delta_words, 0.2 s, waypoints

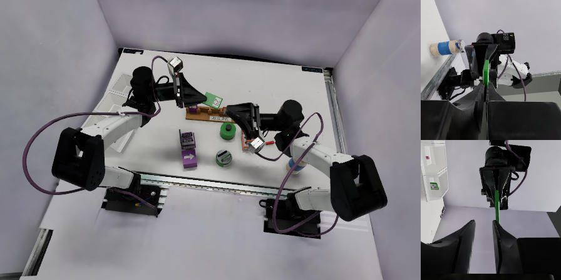R 77 614 430, -100 -1 -1, 1 -99 -12, 22. L -10 588 468, 99 -1 15, 2 -98 -18, 5. Camera 891, 2 88 47, 100 -2 0

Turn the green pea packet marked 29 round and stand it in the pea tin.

R left 1 up 13 away 3 tipaway 3 cw 1 tipleft 1 open 1 L down 3 away 3 ccw 1 close 5
